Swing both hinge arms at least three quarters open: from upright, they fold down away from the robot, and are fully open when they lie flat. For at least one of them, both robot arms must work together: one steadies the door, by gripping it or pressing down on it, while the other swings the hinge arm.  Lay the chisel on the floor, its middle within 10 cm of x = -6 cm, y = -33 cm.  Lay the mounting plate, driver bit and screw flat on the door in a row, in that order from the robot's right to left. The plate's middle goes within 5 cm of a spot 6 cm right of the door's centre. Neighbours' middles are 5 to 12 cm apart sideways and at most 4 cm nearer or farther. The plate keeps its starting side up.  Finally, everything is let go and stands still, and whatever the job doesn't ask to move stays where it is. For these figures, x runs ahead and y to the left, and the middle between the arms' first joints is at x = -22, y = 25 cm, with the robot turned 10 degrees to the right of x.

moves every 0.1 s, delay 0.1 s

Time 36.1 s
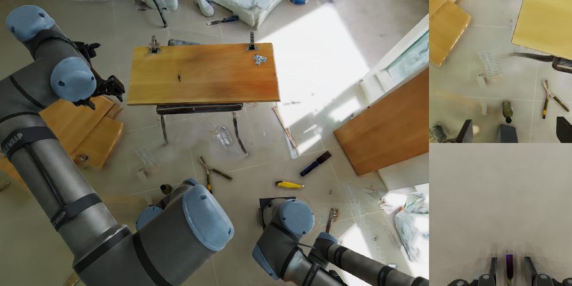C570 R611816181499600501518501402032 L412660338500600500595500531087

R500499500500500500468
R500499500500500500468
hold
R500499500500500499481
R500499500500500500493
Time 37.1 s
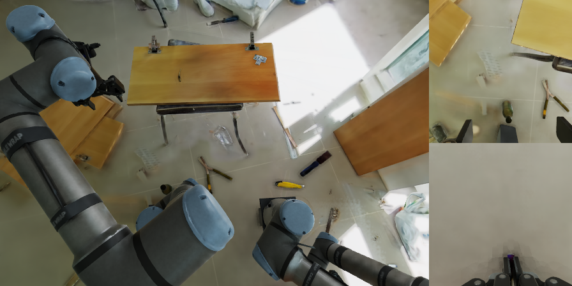C570 R612815180500600500517500402007 L412660338500600500595500531087

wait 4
R500498500
R500496500
R501484498
R503473496
R511455497500499499493
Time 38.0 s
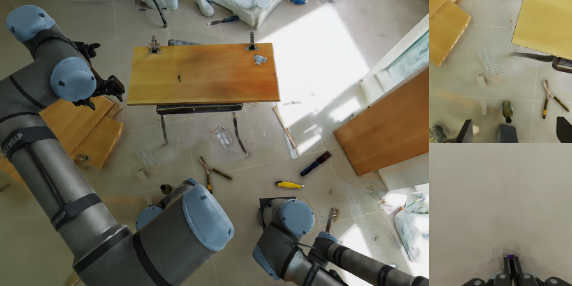C570 R611814181499600500517500402007 L412660338500600500595500531087

R519440498500498499493
R536430510500495499493
R551424523500492500493
R564424542500488500493
R573425557500486500493
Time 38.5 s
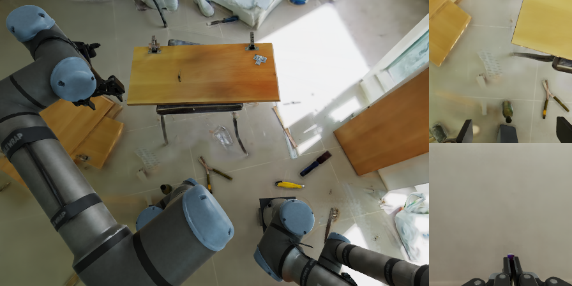C570 R621795183500600500522500402007 L412660338500600500595500531087

R575427571500484500493
R574428581500483500493
R569429590500483500493
R564429596500483499493
R556429602500483499493
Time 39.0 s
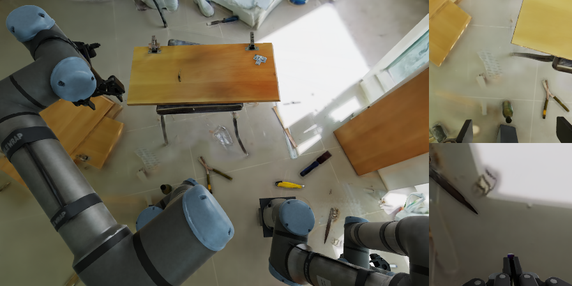C570 R644774205499600500538500408007 L412660338500600500595500531087

R549429606500483499493
R539430610500483499493
R531430613500483500493
R521430615500483500493
R513430616500483500493
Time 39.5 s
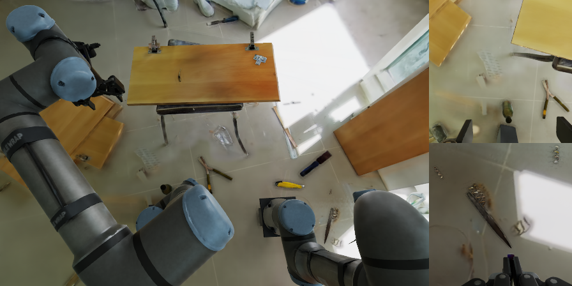C570 R657753237499600500554500416007 L412660338500600500595500531087

R502430617500483500493
R494430617501483499493
R483430616501483499493
R475431615501483499493
R465431613500483500493
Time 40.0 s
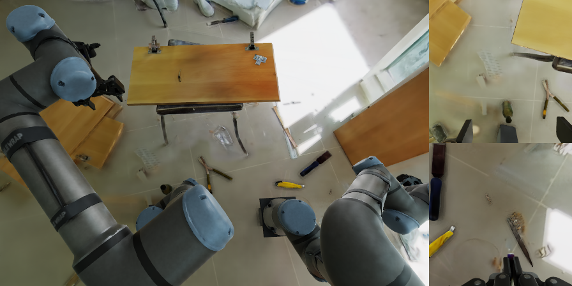C570 R658733272500600500568500427007 L412660338500600500595500531087

R458431611500483500493
R449432606500483500493
R441432603500483500493
R433432597501483500493
R426432593501483500493
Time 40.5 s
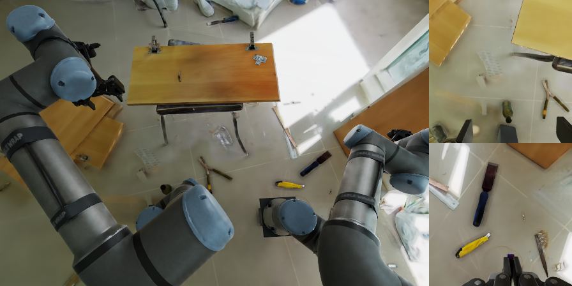C570 R644713305500600499580500440007 L412660338500600500595500531087

R418434586501484500493
R411436580500484500493
R403445574500485500493
R396453569500485500493
R390465566500486500493
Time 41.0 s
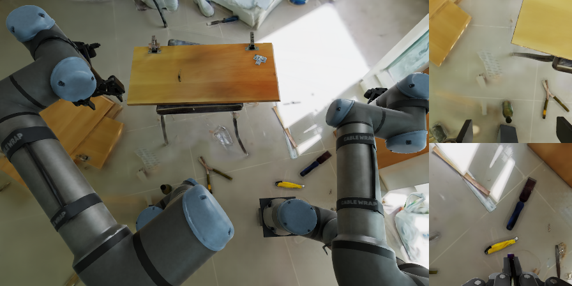C570 R619695331500600499589500454007 L412660338500600500595500531087

R385475563501487500493
R381483562501487500493
R379488561501488500493
R378491560500488500493
R378493560500488500493
